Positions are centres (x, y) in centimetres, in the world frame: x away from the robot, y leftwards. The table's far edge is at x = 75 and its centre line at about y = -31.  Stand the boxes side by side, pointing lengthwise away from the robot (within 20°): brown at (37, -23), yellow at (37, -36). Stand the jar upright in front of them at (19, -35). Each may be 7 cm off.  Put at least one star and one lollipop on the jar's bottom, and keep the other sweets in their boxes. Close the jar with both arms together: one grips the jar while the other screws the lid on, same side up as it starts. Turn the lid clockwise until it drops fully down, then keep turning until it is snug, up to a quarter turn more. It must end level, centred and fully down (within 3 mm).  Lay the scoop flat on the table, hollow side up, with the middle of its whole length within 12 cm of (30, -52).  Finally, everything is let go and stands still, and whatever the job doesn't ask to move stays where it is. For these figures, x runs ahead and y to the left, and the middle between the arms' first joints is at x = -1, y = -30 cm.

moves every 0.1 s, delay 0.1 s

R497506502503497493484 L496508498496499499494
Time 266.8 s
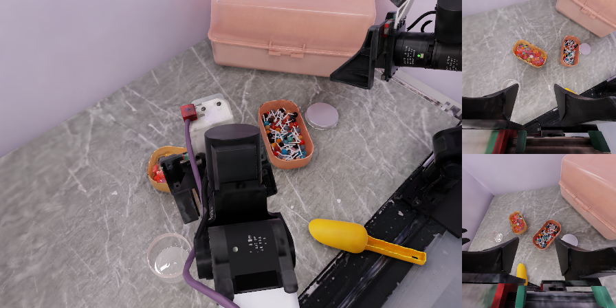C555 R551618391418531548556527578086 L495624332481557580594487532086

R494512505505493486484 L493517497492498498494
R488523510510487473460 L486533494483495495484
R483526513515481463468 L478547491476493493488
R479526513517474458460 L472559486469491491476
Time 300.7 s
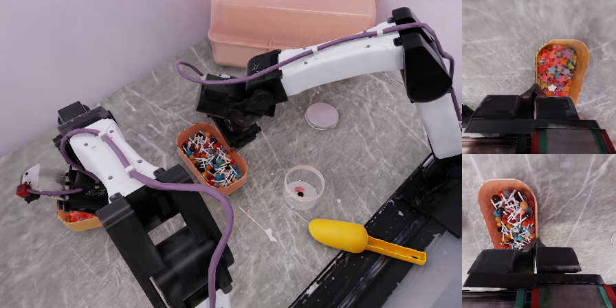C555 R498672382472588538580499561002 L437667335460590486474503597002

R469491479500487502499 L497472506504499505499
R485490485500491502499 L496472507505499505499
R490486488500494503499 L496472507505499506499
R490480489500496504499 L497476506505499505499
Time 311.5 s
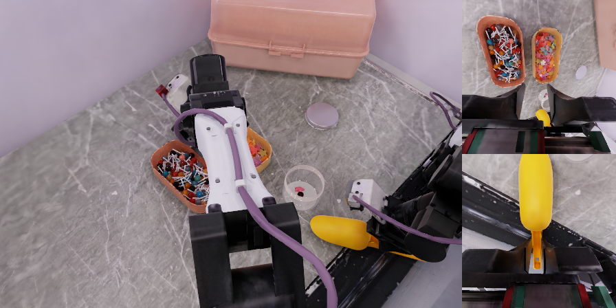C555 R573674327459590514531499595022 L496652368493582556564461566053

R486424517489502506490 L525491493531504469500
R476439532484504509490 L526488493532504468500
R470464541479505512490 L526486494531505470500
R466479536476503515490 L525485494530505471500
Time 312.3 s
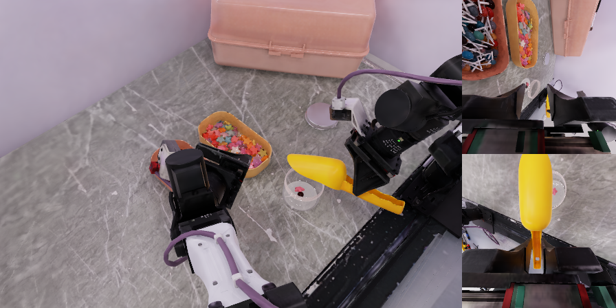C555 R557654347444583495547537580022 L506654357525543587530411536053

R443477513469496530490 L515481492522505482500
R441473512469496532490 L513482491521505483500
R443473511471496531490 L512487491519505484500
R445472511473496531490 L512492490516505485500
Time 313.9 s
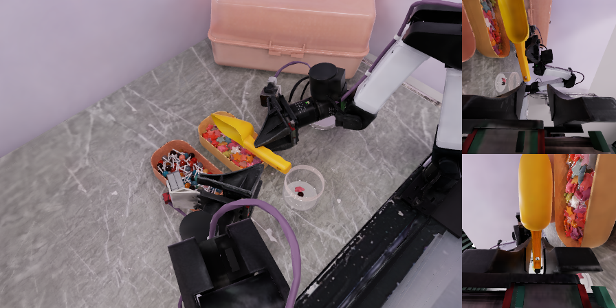C555 R511659375406516469516599502022 L513649351536500593499400501053

R493460501501497516490
R495467499502497513490
R495472499502497511490
R496475499502497510490
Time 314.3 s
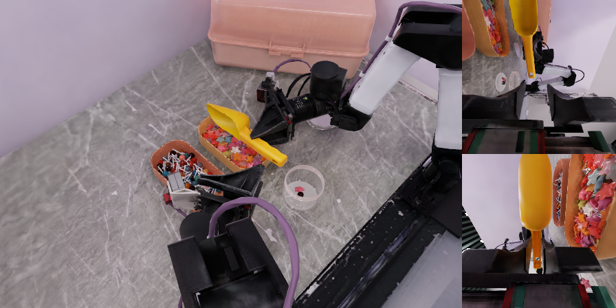C555 R510654376405507469508600499022 L513649350536500593499400501053

R496478499503497509490
R498485499502498506490
R500493499501499503490
R500497500
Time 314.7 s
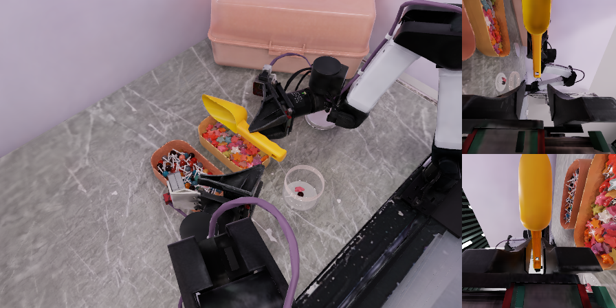C555 R508649376406500467500600501022 L513649350536500593499400501053

hold
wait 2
L502500509
L506500517
L510499529
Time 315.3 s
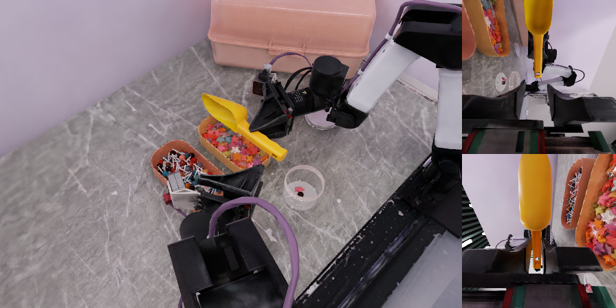C555 R508648375406500466499600501022 L513649351536501593498400501053

L513496539501499501500
L510495539
L506497535500496501500
L503500529499496501500
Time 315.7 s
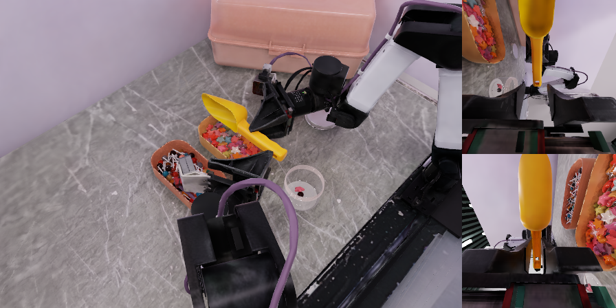C555 R508648375406500466499600501022 L518649359538500592499400500053

L502501526499496501500
L501501520
L500500514
L499499509
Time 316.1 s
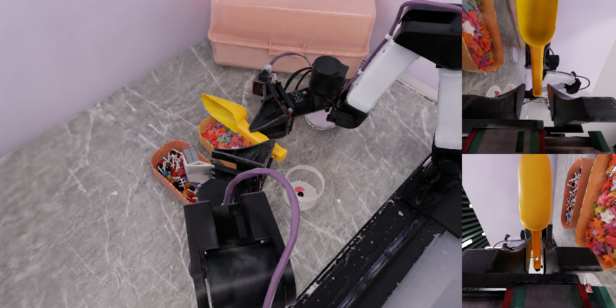C555 R508649375406500466500600501022 L519649365536501593499400501053

L500498507
L501497507
L501497507
L501497506501500501460
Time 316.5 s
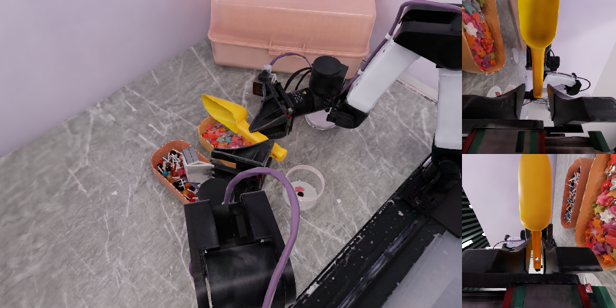C555 R508649375406500466500600501022 L518649366535501594499400502053

L501499504500500501460
L500501501500500501460
L500502500500500501479
L500502500500500501479
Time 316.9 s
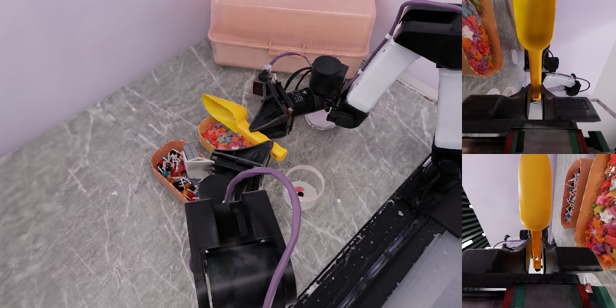C555 R508649376406500467500600500022 L518649367535500594499400501022

L500502500500500500479
hold
hold
hold
hold
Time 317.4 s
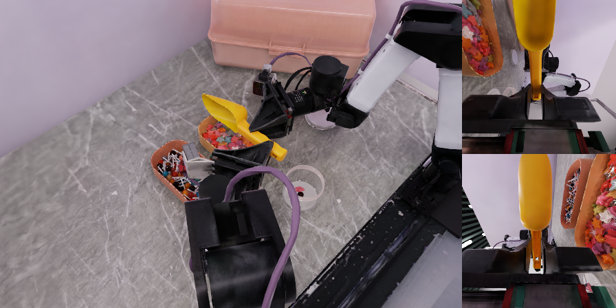C555 R508649376406500467500600501022 L518649367535500594499400501022

hold
hold
R500499500500500500529
R500499500500500500529
R500499500500500500527
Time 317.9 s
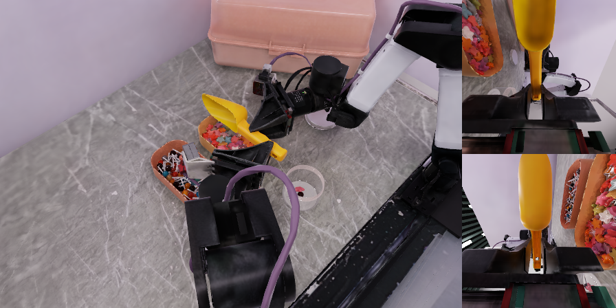C555 R509648376406500467500600501035 L518649367535501594499400501022

L500497499
R500504500 L500495499
R500504500 L501495499
R500504500 L501495499
R500504500 L501495499
R500504500 L500495499
R510504503 L501495499
R519505507 L501495499
R532505510 L501495499
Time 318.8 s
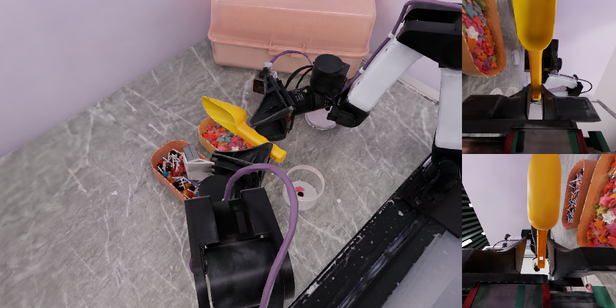C555 R509648376406500467499600502050 L518650367534502594500400502022

R542504511 L500495499
R538498507503496498500 L500495499
R531494504507494497500 L500496499
R523495501510492495500 L501497499
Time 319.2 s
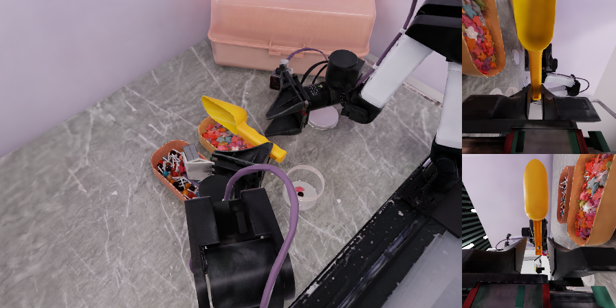C555 R518649383405502470502600500050 L518650367534502594499400502022

R521503500510491491500
R519511501509491488500
R517513503508491487500
R518512504508491487500 L503503504496500506490
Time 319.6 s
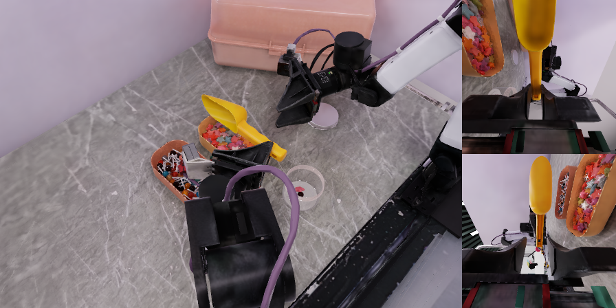C555 R523646385407510466506599512050 L518649367534501594499400501022

R518512503507491487500 L505506507492501511490
R520511502507491487500 L508511512488501518490
R521511501507491487500 L508515517485501523490
R522511500507490487500 L507525519481500526490
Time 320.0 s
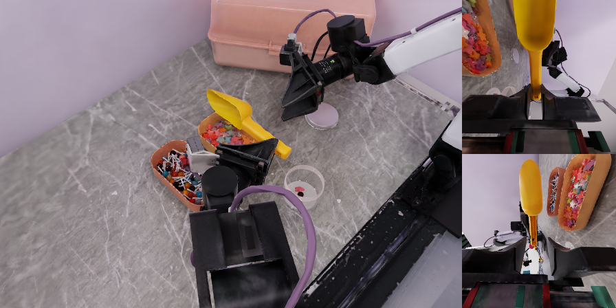C555 R526646389410523464516596522050 L521647368536506593507400503022

R523509499507490487500 L506535518477499528490
R524508499507490487500 L506541517474498531490
R526509500507490486500 L505543516472498533490
R528509503509490485500 L505542515471499537490
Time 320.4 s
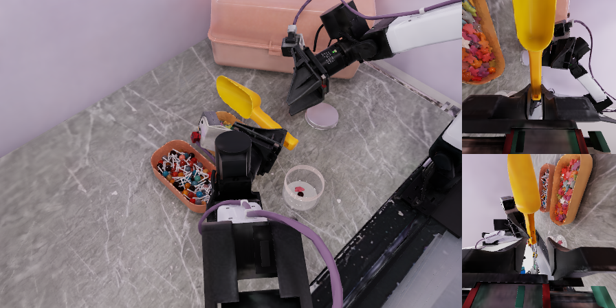C555 R530647392415536461524592532050 L525649375534527590530406516022

R529511505510490483500 L504542514470499539490
R532515508511489480500 L503547513468499542490
R536519509512489476500 L501557511464498543490
R545521514516486470500 L498562506463498543490
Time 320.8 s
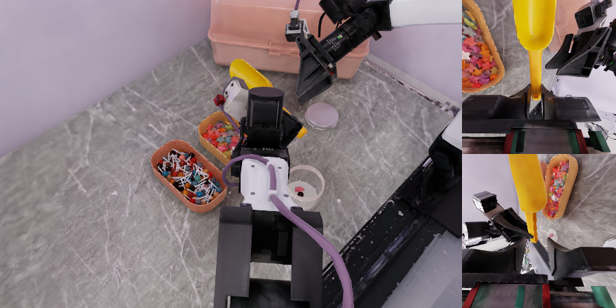C555 R535645397422550462530583547050 L532650384522550584557424530022

R552519518520484466500 L494559502464498543490
R561518525525481461500 L491552498466498541490
R569518529528479456500 L490546496468498539490
R576521532530479453500 L488545494470498537490
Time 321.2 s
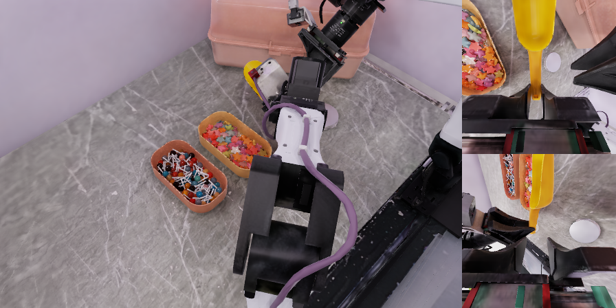C555 R545646406442576471542558570050 L537659391502572569578456544022

R579523534532478451500 L487546492471499536490
R571538530527481456500 L483551486476499528490
R559550526522483461500 L480554482481499521490
R540553515513487472500 L478548478485499515490
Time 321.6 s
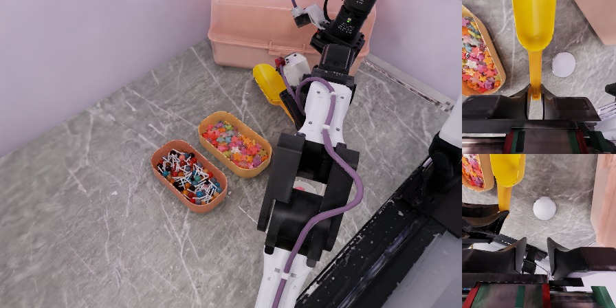C555 R563651417479598493544515588050 L540667394484581557586483549022

R525551508507492482500 L479539483489498511490
R511534505503495490500 L483533487491499509490
R505522502501496494500 L485529489492499508490
R503515499500497495500 L486526491492499508490
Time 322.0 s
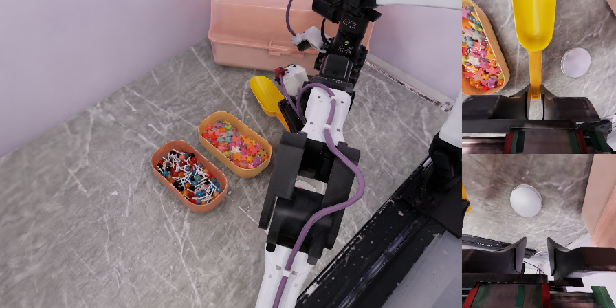C555 R570661420494600502539501592050 L538672392480582553586489550022

R504513496498497495500 L486525491492499508490
R505513493497497494500 L486525490492499508519
R506513492496498494500 L486523491492499508519
R506512492496498495500 L488520491493500507518
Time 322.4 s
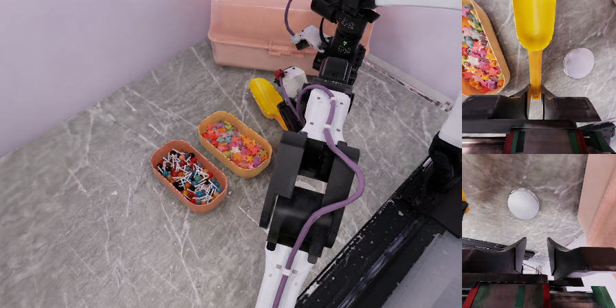C555 R570662421495600503538499592050 L538674391478583552586491551030

R505508494497499496500 L490514492494500505500
R504503497 L493506494496500503500
L496500496
L497499498
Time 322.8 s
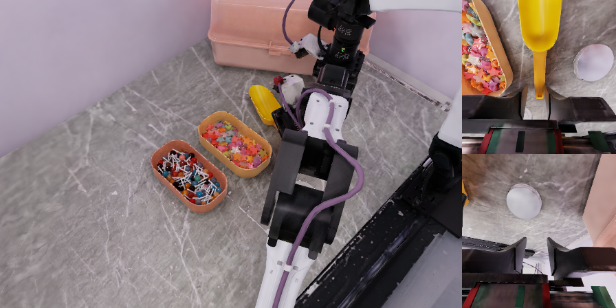C555 R571665420498600501537500593050 L536679389474584548586498551040

L498499499
L499498501
L500488501
L500478501
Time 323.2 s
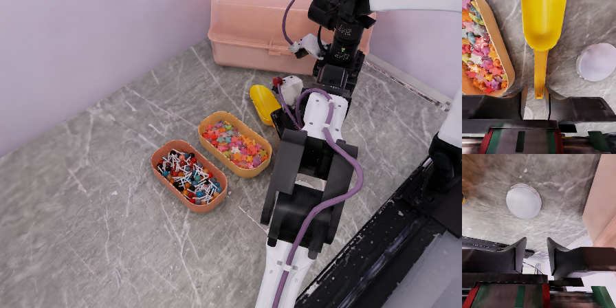C555 R571665420499600501537500593050 L535679389473584546586500551040

L501463501
L502450503503500498500
L502441499504501499510
L502437492505502500510
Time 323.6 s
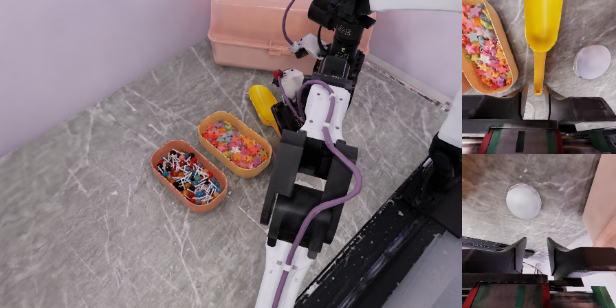C555 R571665420499600501537500593050 L535673389473585545586501551041

L504436478509504501531
L507432469514506502524
L511439462519508503526
L515449464521509504510
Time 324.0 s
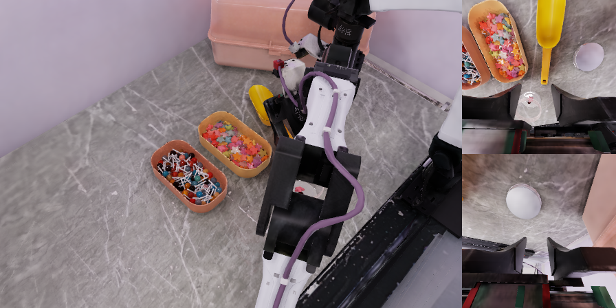C555 R571665420499600501537500593050 L532661382471583547587502549074

L519464468523510504510
L517475471523509504500
L515481470524509504500
L515479470526509503500
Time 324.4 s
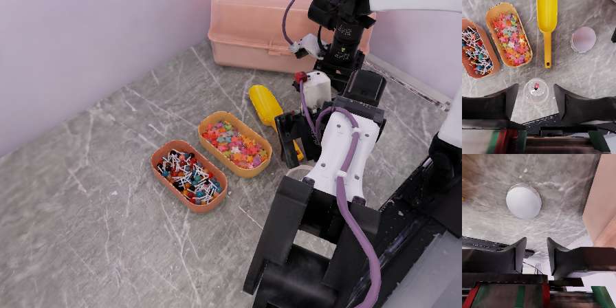C555 R571665420499600501537500593050 L536655366472574561592503540085

L515479469528509503500
L517481469529509502500
L517491469528509502500
L517501469527509501500
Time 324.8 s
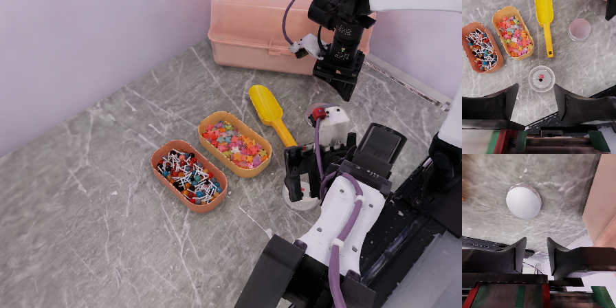C555 R571665420499600501537500593050 L537656352474560576595503530085

L514511478525507500500
L513515485523505499500
L511512499522502497500
L511509506522501496500
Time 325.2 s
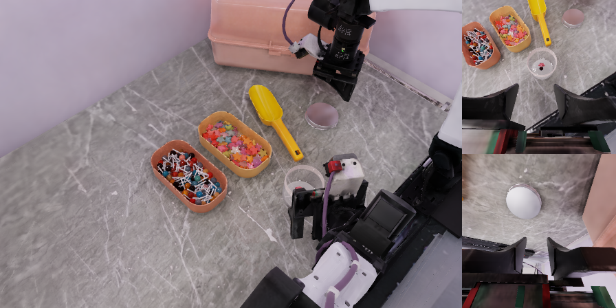C555 R571665420499600501537500593050 L539666342479546586598506520085

L510510512520501495500
L509510513518501495500
L510506515518502494500
L511503517518502494500
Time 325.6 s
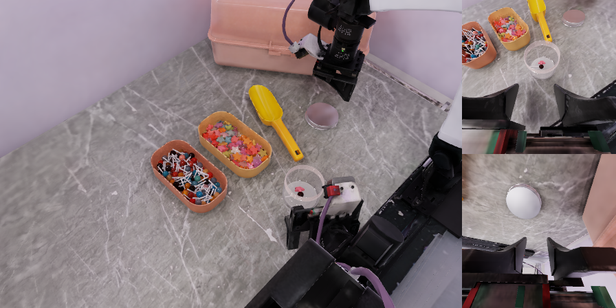C555 R571665420499600501537500593050 L539675342478535591598508520085

L509502516518502494500
L508500515517501494500
L507492512514501493500
L505491507510501495500
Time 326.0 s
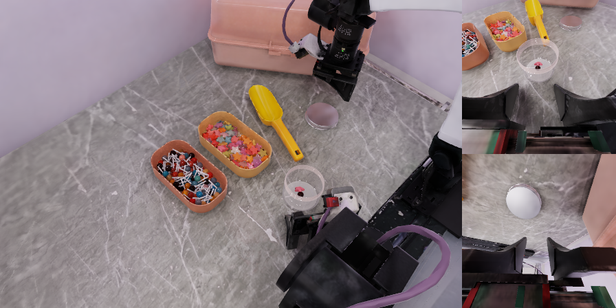C555 R571665420499600501537500593050 L540680346479524595598504521085

L503491503506502496500
L503492502504502496500
L503494501503502497500
L503495500503502497500
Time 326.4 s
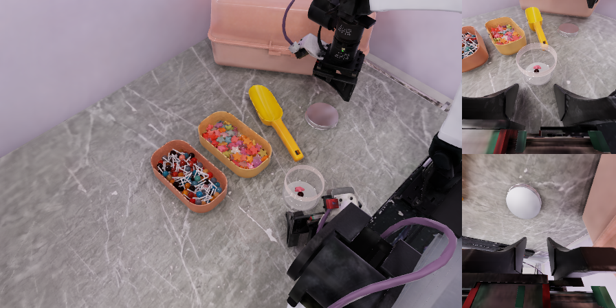C555 R571665420499600501537500593050 L540679348479520596598502521085

L504495500502502497500
L503497500501502498500
L504499500
L504499500
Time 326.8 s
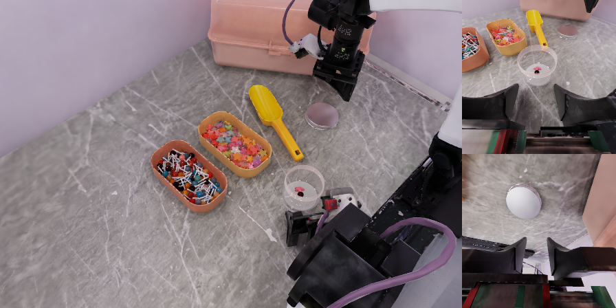C555 R571665420499600501537500593050 L540678348480519596598500521085

L503499500
L502499500
hold
hold
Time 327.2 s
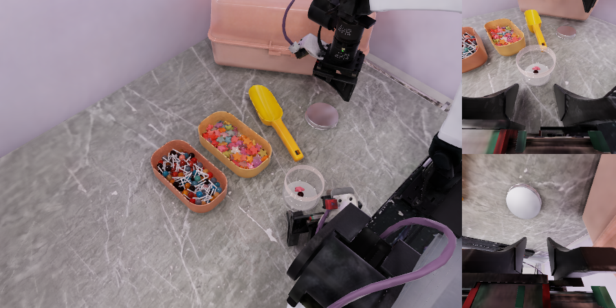C555 R571665420499600501537500593050 L541678348481519596598500519085

hold
hold
R488503499500497500509 L501498506
R477507498500494500509 L503498512
R455514496500488500525 L502498518
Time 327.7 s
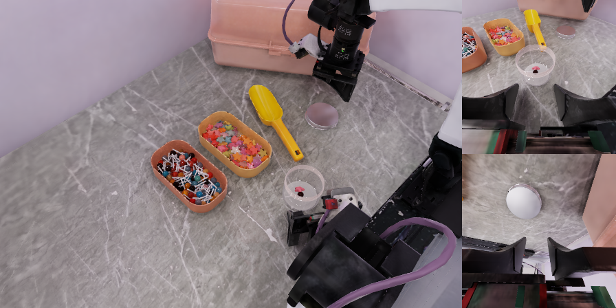C555 R570665420499600501536500593055 L541678348481519596598500519085

R435521497500484501519 L502499523
R435520501501485501522 L501501524
R444517503502488502510 L500505523
R466508506502494503507 L499509521
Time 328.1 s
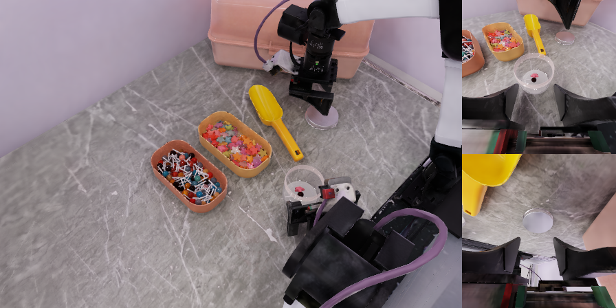C555 R556671416501600499521501598082 L541676353481518596598497520085

R479503507502497503500 L499509520
R487501507502499503500 L497508514
R489501507502499502500 L495506509
R489501507502499502500 L496504505
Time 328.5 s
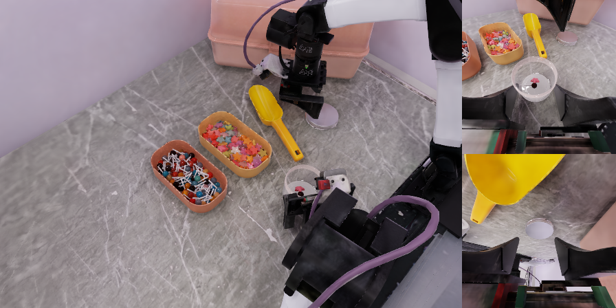C555 R552672416501600499518501598085 L539678357481519596598498520085

R490501506 L498504504
R491501505 L499504503
R494502503 L499504502
R496502502 L499504502
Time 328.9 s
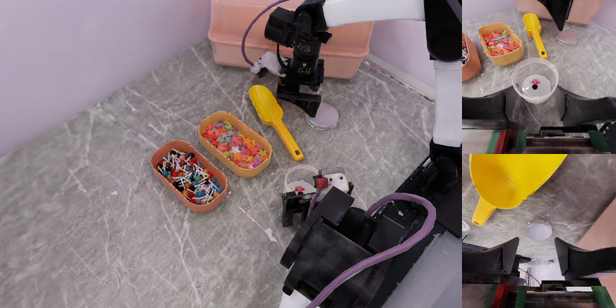C555 R550672418499600500518500598085 L539678358482519596598499519085

R498501501 L498504502
L498504502
L499504502
L500501502
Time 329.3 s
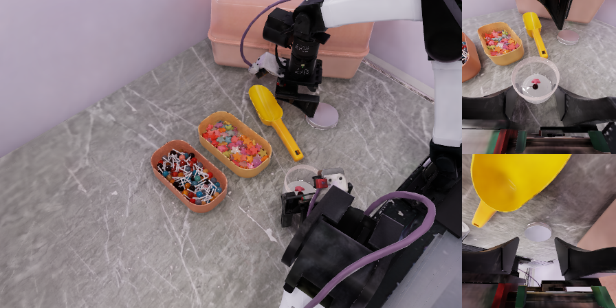C555 R549673418499600500517500599085 L538679358481520596598500519085

hold
L501498502
L501498502
L501498502
L501498501
L501498501
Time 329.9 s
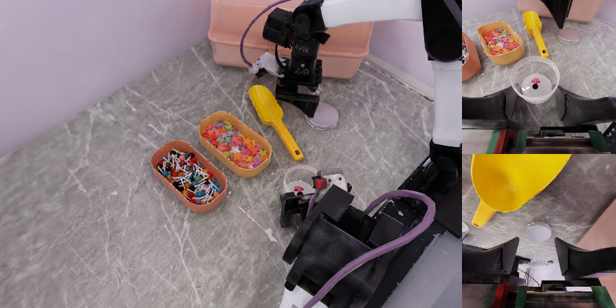C555 R549673418499600500517500599085 L538679358481520596598500519085

hold
hold
R500507500 L500500500501499500489
R499514501 L500500500501500500489
R500522501 L500501500501500500492
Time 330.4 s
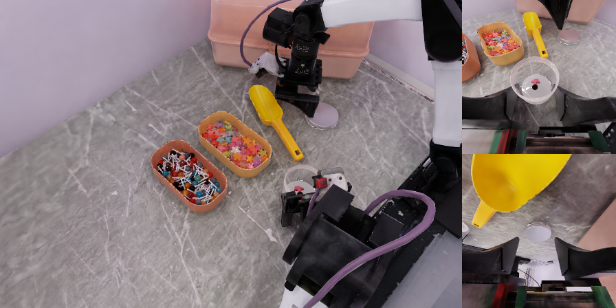C555 R548673418498600501517499599085 L539679358481519596598500519082

R502530500 L500503500500500500492
R505533497 L500503499500499500492
R506531497498500498500 L500503499
R505522498 L500503499
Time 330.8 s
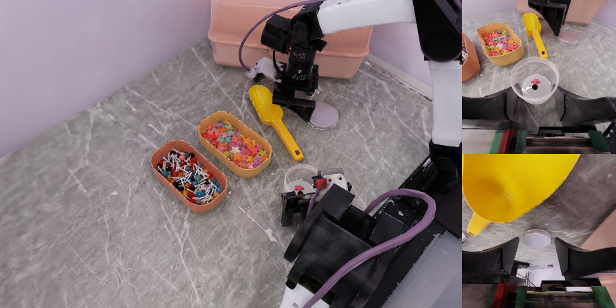C555 R548678419497600501517499599085 L539679359481519596598499519082

R505514498 L499503499
R509510497 L499503498
R514509495 L499503498
R519508494498500497500 L499503498
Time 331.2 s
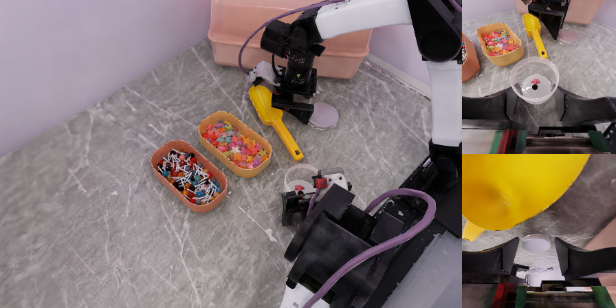C555 R547681419496600502516499599085 L539679359481518597598499519082

R520505495 L499503498
R517503497 L499503498
R515502499 L500503498
R511499500 L500503498
